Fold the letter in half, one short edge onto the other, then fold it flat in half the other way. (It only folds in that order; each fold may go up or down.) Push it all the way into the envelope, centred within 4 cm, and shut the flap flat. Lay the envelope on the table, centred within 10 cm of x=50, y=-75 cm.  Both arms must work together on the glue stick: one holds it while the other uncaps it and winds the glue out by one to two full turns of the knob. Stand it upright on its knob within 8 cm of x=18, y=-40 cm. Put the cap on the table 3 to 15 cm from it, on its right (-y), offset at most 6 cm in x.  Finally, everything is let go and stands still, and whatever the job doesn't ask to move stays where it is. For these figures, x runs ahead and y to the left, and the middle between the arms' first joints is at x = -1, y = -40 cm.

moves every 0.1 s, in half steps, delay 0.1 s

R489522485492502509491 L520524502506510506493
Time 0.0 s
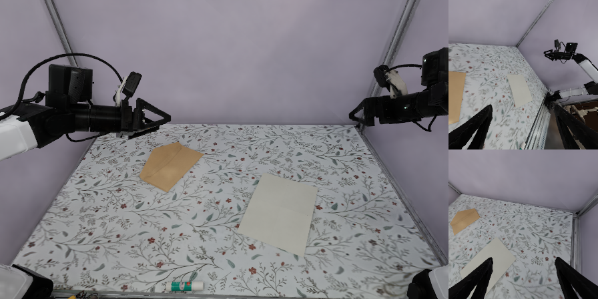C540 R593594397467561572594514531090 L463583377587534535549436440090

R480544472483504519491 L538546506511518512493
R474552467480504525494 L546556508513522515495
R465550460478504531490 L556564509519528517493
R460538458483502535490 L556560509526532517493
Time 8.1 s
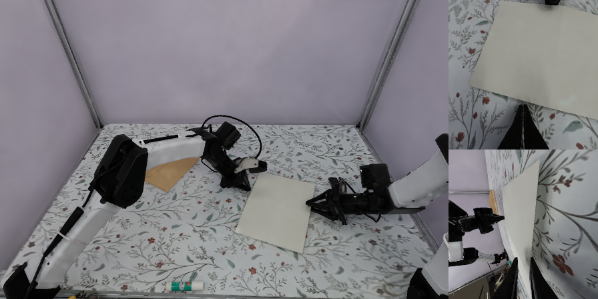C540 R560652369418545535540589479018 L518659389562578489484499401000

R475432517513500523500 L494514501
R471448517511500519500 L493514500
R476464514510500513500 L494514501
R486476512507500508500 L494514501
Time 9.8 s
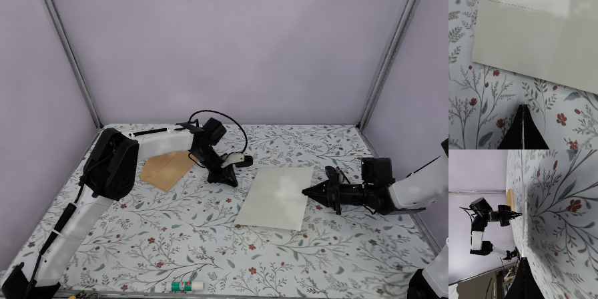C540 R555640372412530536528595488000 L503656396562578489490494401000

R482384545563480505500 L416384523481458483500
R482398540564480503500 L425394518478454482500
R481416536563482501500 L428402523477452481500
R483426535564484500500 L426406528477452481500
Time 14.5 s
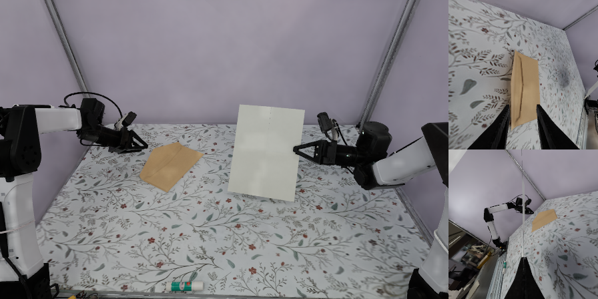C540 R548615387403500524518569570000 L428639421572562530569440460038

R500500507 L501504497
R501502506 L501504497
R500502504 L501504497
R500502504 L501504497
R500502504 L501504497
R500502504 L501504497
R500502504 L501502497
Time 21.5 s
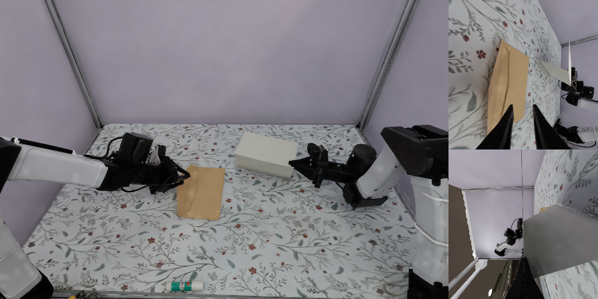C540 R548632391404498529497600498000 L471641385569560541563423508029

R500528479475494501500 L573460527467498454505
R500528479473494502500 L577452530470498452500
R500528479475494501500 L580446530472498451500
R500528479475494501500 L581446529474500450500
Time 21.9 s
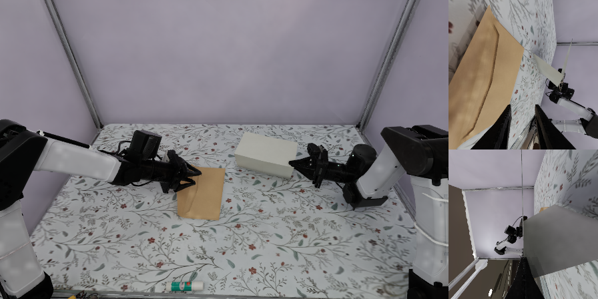C540 R548632391404498529497600498000 L479640386579553530547415526033

R500528479475494501500 L562452524483500462500
R500528479475494501500 L560452523486500464500
R500528479475494501500 L559450522487500466500
R500528479475494501500 L560448523490500467500
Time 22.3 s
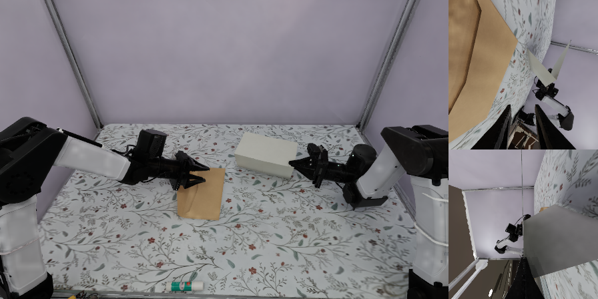C540 R548632391404498529497600498000 L485639388587543525532413538033

R500528479475494501500 L550454520494500473500
R500528479477494500500 L546456515496500477505
R500526479477496500500 L542456517500500479505
R500526479477496500500 L543458519500500479500
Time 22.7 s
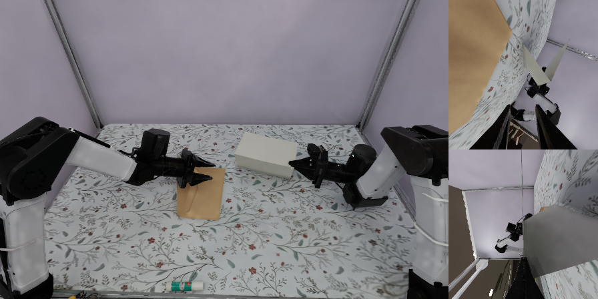C540 R548632390404498529497600497000 L490637389591536522524414545038

R499526482477496500500 L542462517501500481500
R500526484477496500500 L539464517499500482500
R500526484478496501500 L539462517501500481500
R500526484478496501500 L537462516502500483500
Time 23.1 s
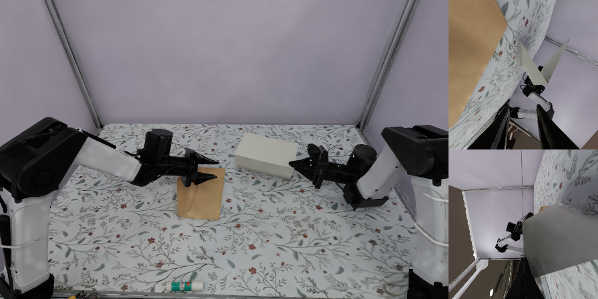C540 R548632390404498529497600497000 L493636390593532520518415550038

R500526484479496500500 L531464514505498485500
R500528484477496500500 L526466513507498489500
R500528484478496499500 L524466514509498492500
R500528484479496500500 L521470513510498494500
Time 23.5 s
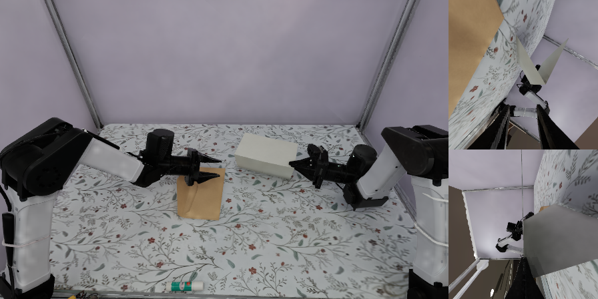C540 R548632390404498529497600496000 L495635390594528519515416552038

R500526484479496500500 L520472514510498494500
R500526484479496500500 L519474512510498494500
R500526484479496500500 L519474512511500496500
R500526484479496500500 L519474512511500496500
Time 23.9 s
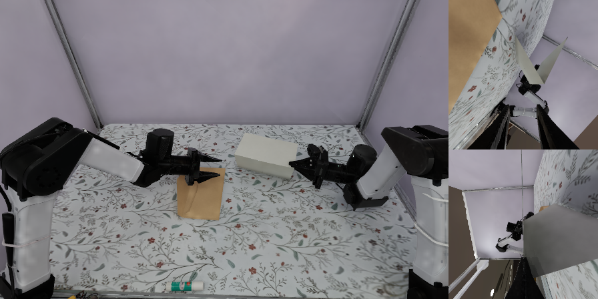C540 R548632390404498529496600496000 L495635390594528519514416552038

R500528484479496500500 L519476512510500497500
R500528484479496500500 L519476512510498497500
R498528485479496500500 L519476512510498497500
R500528484479496500500 L517478513510498497500
R500528484479496500500 L519478512510498497500
R500528484479496500500 L519478512510498497500
R498528485479496500500 L517478513510498497500
R498528485479496500500 L517478513510498497500
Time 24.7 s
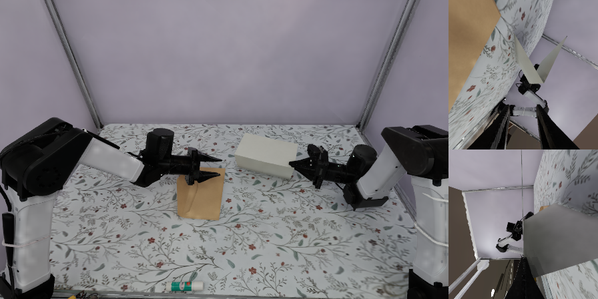C540 R548632390404498529496600495000 L495635390594528519514416552038

R499526487481496499500 L519478512510498497500
R499524487481496499500 L519478512510498497500
R499526487481496499500 L517478513510498497500
R499524487481496499500 L519478512510498497500
R499524487481496499500 L519478512510498497500
R499524487481496499500 L517478513510498497500
R500524488481496499500 L517478513510498497500
R500524488481496499500 L519478512510498497500
R500524488481496499500 L519478512510498497500
R500524488483496498500 L517478513510498497500
R500524488483496498500 L517478513510498497500
R500524488483498498500 L519478512510498497500
R500524488483498498500 L519478512510498497500
R500524488483498498500 L517478513510498497500
R501524490484498500500 L517478513510498497500
R501524490484498500500 L519478512510498497500
R501524490484498500500 L517478513510498497500
R501522490484498500500 L517478513510498497500
R501524490484498500500 L517478513510498497500
R501524490484498500500 L530476540524500493500
R499522491484498500500 L542476568540502489500
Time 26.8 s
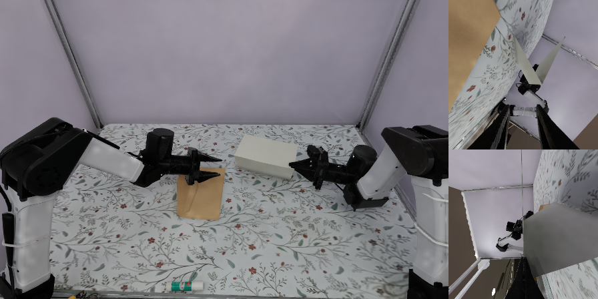C540 R548633389404498528496600494000 L495634391594527519514415551038

R499522491484498500500 L538478566538502490500
R499522491484498500500 L534480568544504489500
R499522491484498500500 L534476571549506486500
R501522490484498500500 L530466564546504488500
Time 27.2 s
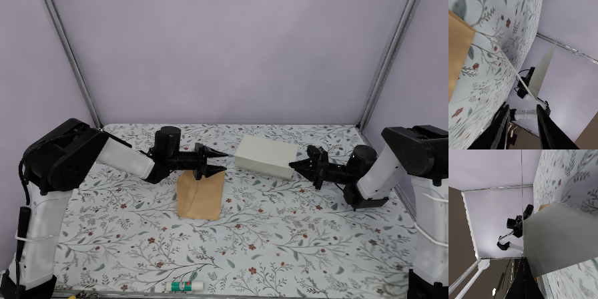C540 R548633389404498528496600494000 L502635400596520519512408538038

R499522491484498500500 L527470575549502486500
R499522491486498499500 L522472579550502487500
R500522493486498499500 L520468571546502488500
R500522493486498499500 L527476556540500489500
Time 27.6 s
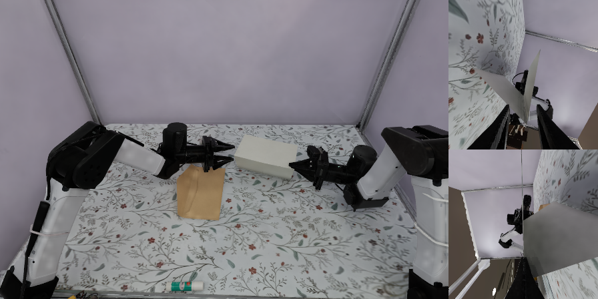C540 R548633389404498527496600494000 L507634410598511519507402520038

R500522493486498499500 L534480536533500493500
R500522493486498499500 L550478522528498493500
R500522493486498499500 L561482509522498494500
R500522493486498499500 L546484499516496496500
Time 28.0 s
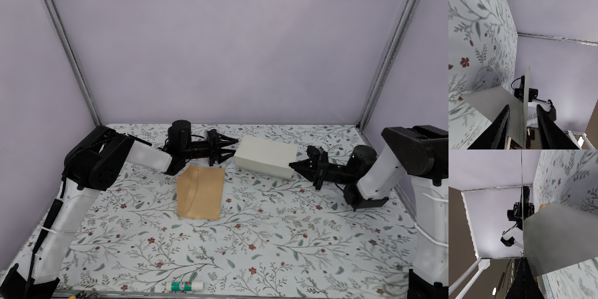C540 R548633389404498527496600494000 L510634414598507518505401511038

R500520493486498499500 L535484501512496498500
R500522493486498499500 L517484509512492498500
R500520493486500499500 L505482518512490498500
R500520493486500499500 L503484521511490498463
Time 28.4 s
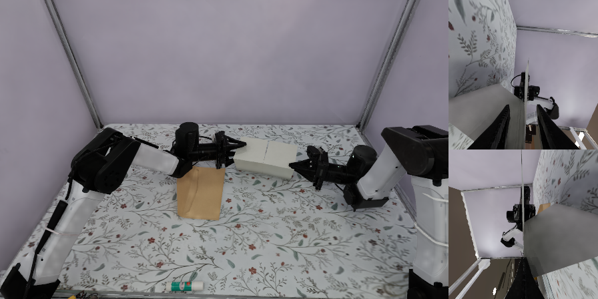C540 R548633389404498527496600494000 L515634411599506515505401510038

R500520493486500499500 L503484521510490497463
R501520495486500499500 L503484521510490497479
R501520495487500498500 L502488520506490499500
R501520495488500500500 L503488521506490499500
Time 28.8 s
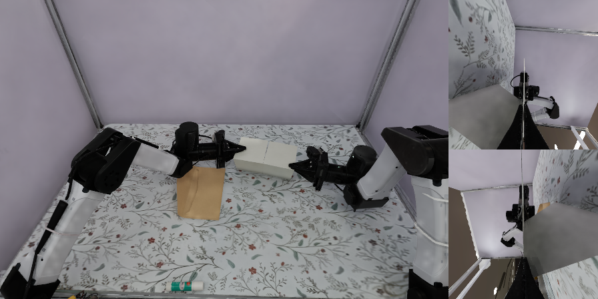C540 R548633388404498527496600492000 L515634411599506515504400508000

R501520495488500500500 L503488521506490499500
R502520496488500500500 L503488521506490499500
R502520496488500500500 L503488521506488499500
R502518496488500500500 L501488522506488499500
R502518496488500500500 L500488521506488499500
R502508503497502499514 L500488521506488499500
R502496512506502499510 L500488521506488499500
R511496540507504500508 L500488521506488499500
R518482572519504501500 L501488518506492499500
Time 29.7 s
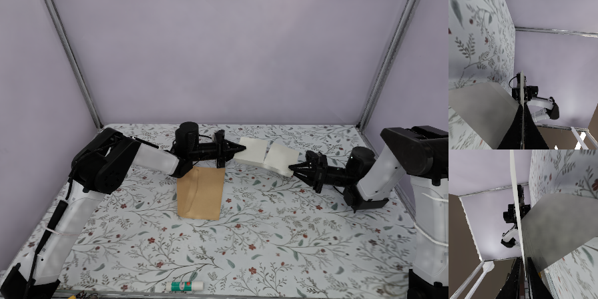C540 R547637388403501526497598482011 L515634412598506517504400508000

R526474598525504499500 L502488512506494499500
R531470607525504499500 L502490508
R530470577525504499500 L502496503
R520472546523504500500
